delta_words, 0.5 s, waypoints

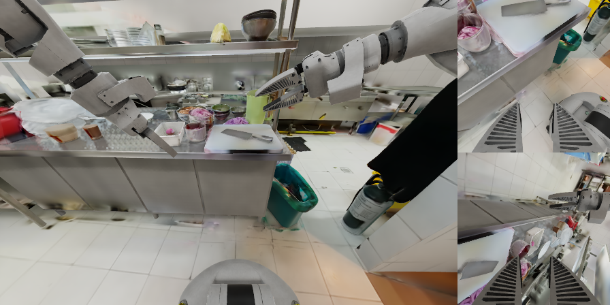R 107 89 427, -81 45 38, -56 -78 -28, 50. L -211 229 379, 31 89 34, 74 0 -68, 58. Base. Camera 1209, -1 54 84, 100 2 0

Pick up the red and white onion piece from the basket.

R right 0 tipaway 0 close 1 L tipaway 0 close 1 B522511500
